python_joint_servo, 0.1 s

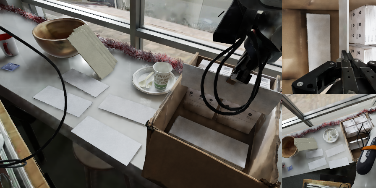R joints -44 37 3 -73 18 107 26, 586 -424 298, 17 29 -94, 93 26 25, 2. Camera 134 -542 603, 52 53 -68, 73 -69 2
arm.servo_j([-0.773, 0.642, 0.053, -1.269, 0.316, 1.859, 0.457])
arm.gripper.move(0.002)

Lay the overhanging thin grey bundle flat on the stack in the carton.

arm.servo_j([-0.768, 0.734, 0.059, -1.115, 0.310, 1.777, 0.464])
arm.gripper.move(0.000)
